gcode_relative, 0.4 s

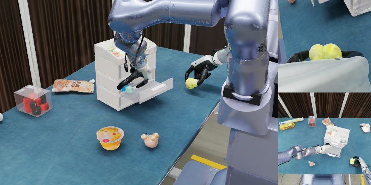R 286 -319 49, 19 79 -58, 86 -42 -29, 62, tips -5 86 126, -14 137 140, -22 84 85, -38 77 76, -54 79 68. L 432 -21 131, 53 23 -81, -12 -93 -34, 103, tips -5 65 140, 3 154 140, 18 82 84, 32 76 70, 49 80 63. Camera -134 905 700, 43 -76 -48, -87 -49 0

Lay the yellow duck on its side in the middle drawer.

T1 G91 G1 X8.8 Y-2.4 Z34.7 A-15.5 B-9.1 C12.9 S53.0
T2 G91 G1 X-4.1 Y52.7 Z36.5 A-8.3 B2.4 C8.0 S103.0
